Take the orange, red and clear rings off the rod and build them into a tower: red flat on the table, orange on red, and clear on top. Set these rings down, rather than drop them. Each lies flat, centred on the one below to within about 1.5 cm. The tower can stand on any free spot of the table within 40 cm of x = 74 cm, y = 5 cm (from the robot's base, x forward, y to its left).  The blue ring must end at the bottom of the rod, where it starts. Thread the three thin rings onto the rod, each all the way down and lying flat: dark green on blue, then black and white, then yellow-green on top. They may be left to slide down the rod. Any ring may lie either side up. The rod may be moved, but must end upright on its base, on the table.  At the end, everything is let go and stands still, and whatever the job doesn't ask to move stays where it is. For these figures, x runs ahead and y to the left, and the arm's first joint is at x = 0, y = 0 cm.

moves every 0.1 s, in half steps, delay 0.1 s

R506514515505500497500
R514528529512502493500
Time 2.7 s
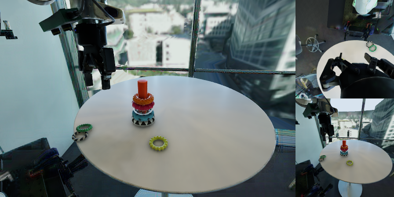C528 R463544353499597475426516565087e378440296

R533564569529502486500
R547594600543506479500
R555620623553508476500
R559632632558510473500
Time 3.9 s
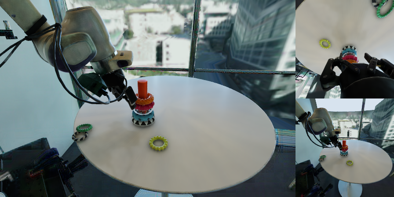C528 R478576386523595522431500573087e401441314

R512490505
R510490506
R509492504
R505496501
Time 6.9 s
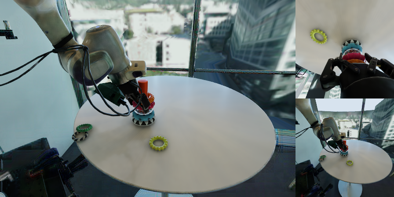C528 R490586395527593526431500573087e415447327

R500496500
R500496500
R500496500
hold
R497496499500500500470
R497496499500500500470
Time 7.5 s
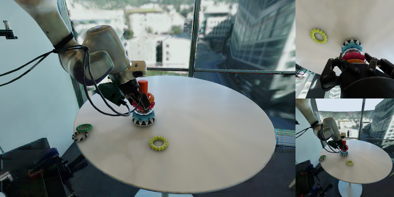C528 R490586395527593526431500572087e415447327

R497498499500500500471
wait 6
R499478498
R499458498
R499420498
R498388497
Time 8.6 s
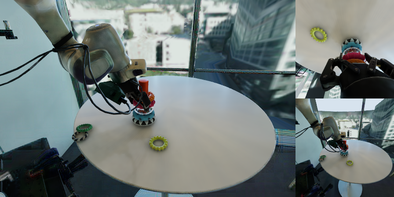C528 R491583396528592527430500572086e412446324

R499366494
R500354493
R498350492
R493352492498504504490
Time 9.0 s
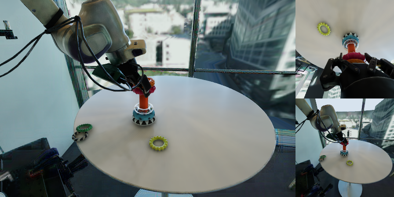C528 R491564396528592527430500571086e402441316

R466382501498502504490
R441412509498498504490
R395470526498492504490
R357518541499488505490
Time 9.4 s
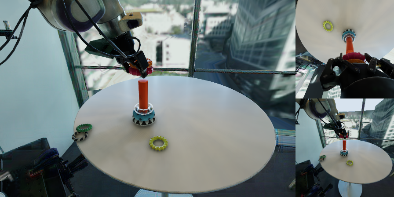C528 R487547398528592527428501569086e393439308

R348578540499484505490
R356616535499480503490
R390648525501480502490
R416668519501482502490
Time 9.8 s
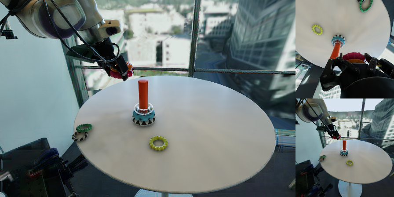C528 R465559404523593529420501560086e391439310

R443680517502484503490
R460686519502484503490
R474674520501488502490
R485660518501492502490
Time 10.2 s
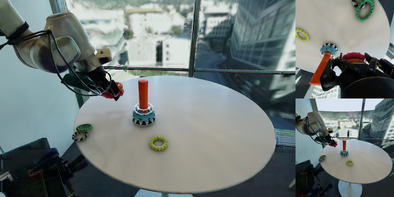C528 R457580405521593531416500555086e399442320

R497626515
R508594514
R516556516
R520530514
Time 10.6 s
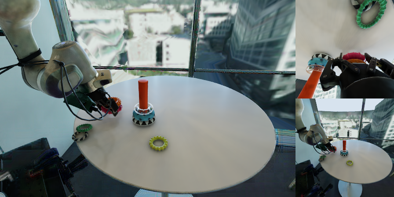C528 R453599405518593532415499553086e410449334

R517514513
R515506510
R511506507
R510506506
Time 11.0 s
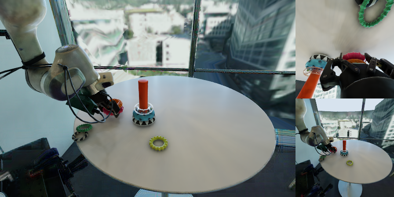C528 R454600406519593532415499553086e412451337

R509508504
R506508503
R504506502
R501504502
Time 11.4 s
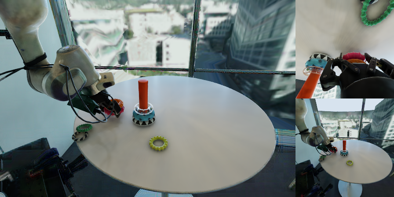C528 R455601407519593532415500552086e412451338

hold
hold
hold
hold
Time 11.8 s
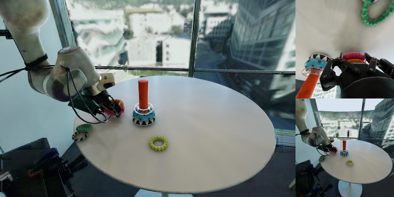C528 R455601407519593532415500552086e413452339

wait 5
R500504500
R501512502
R502518503
R502526503
R502524503498500501514
R502520503
R505512504
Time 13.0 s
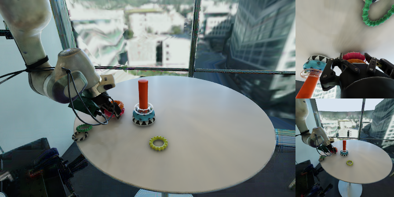C528 R455603407519593532415500552087e414453340

R504508502
R504508502
R501508502
R500508500
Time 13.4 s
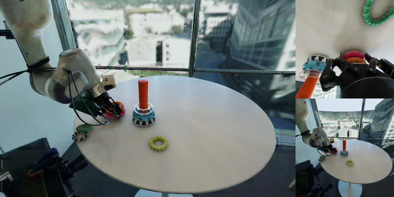C528 R456603407519593532415500552087e414453340

R500506500
hold
hold
R492490486
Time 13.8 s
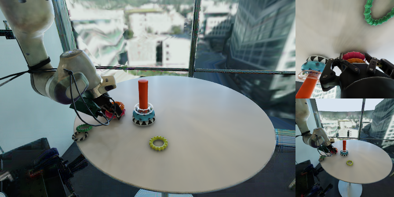C528 R456604407519593532415500552087e414453340

R484478472
R478444458
R469410444
R493388437502508499500
R516380433502514499500
R569384423501524497500
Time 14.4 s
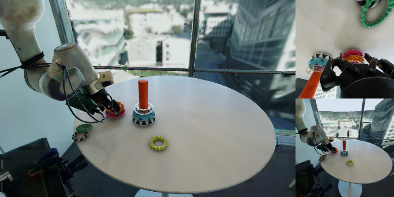C528 R456596404520592533415500553087e411449334

R609394413502532499500
R624416414502536499500
R620438421502534499500
R587460442503524501500
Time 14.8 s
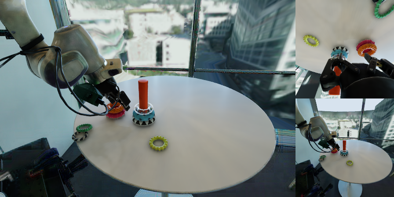C528 R475581393529591531426501567087e406443321

R559474463501516502500
R526486480499508503500
R505490493
R495494496
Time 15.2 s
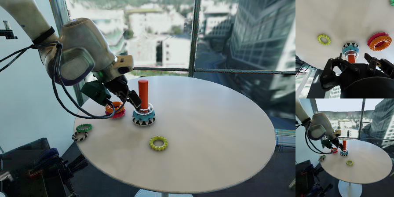C528 R484579388532590530431501572087e406443319

R494496497
R494496497
R494496497
R494494497
R495492496
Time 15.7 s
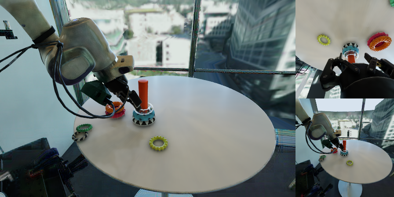C528 R483579388531591529431500572087e406443319

R497492495
R498492497
R496496498
R496498498
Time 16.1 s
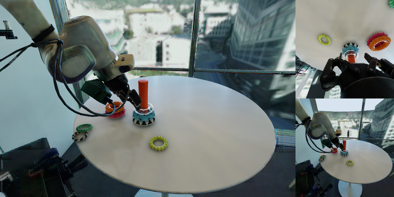C528 R483578388530591529431500572087e405442318

R496502498
R496502498
R496504498
R496502498
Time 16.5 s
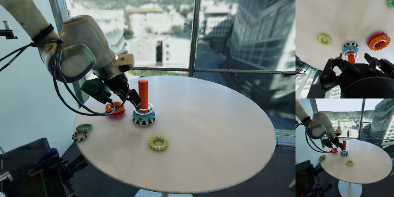C528 R483578388530591529431500572087e405442318

R496502498
hold
hold
hold
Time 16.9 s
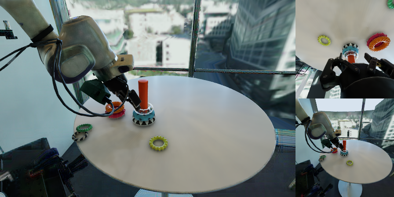C528 R483579388530591528431500572087e405442318

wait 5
R509516508
R515534514
R528556525
R541578534
R547578542
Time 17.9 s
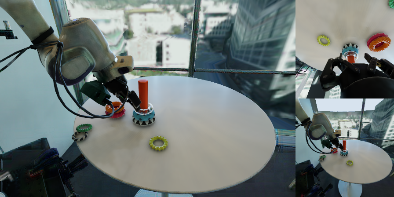C528 R483581389530591529431500572087e408444321

R553570543
R552556541
R550544538
R540530530
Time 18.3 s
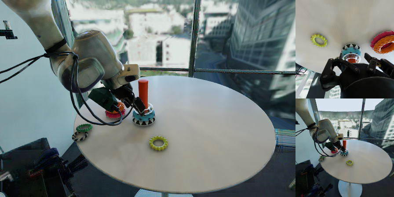C528 R487589393530591529431500572087e415447327

R532522523
R523518516
R519516512
R517516509
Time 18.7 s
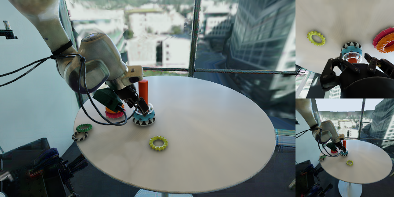C528 R489590395530591529431500572087e418449329

R517516509
R516514507
R513512506
R507508505
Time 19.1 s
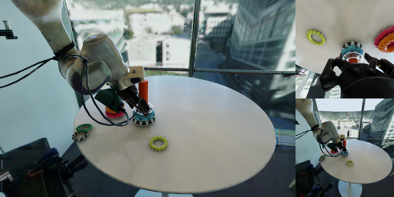C528 R491591396530591529431500573087e419450330

R504502502
hold
R499494498
R498494497
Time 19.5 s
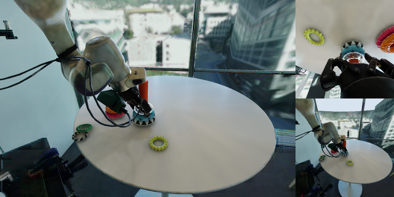C528 R492592396530591529431500573087e420451331

R495496496
R495496496
R495496496
R495496496
R495496496
R495496496
R495496496500500500470
R495496496500500500470
R495498496500500500474
R494502494499500503476
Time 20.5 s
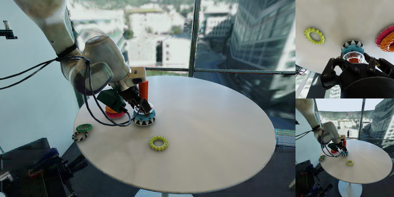C528 R491591396531591529431500573081e420451331

R498502497500500500476
R499500498500500500476
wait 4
R501480502
R503460501
R503422501
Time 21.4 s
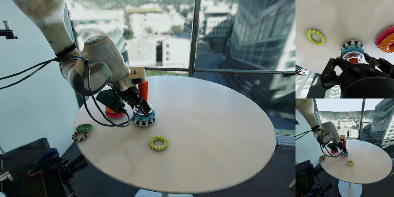C528 R491590396531590529431500573081e418449329

R502392499
R501368497
R496356498
R494350497
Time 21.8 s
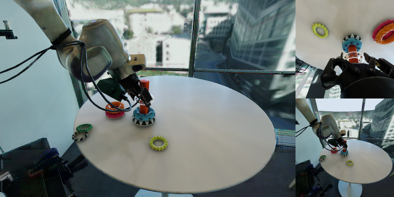C528 R493575396532590530430501572081e410445322

R491352496
R486360499
R481366504500502504490
R451402519500498504490
